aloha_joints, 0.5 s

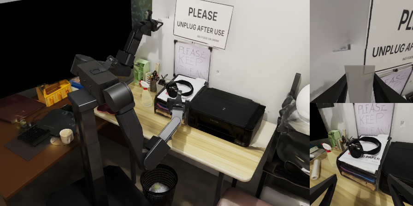R joints -8 27 -1 -111 -54 31 45, 422 -171 281, 66 73 -17, 73 -68 -7, 85. L joints 62 -16 4 82 17 -5 -57, 655 326 576, 100 -1 -2, -1 -100 3, 39. Camera -548 -1258 1255, 49 67 -56, 81 -59 0
[1.085, -0.285, 0.069, 1.440, 0.295, -0.082, -0.993, 0.39, -0.143, 0.472, -0.022, -1.929, -0.938, 0.539, 0.783, 0.85]

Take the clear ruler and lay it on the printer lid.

[0.849, -0.290, 0.261, 1.839, 0.845, -0.241, -1.148, 0.00, -0.286, 0.529, 0.105, -1.806, -1.149, 0.746, 0.792, 0.80]
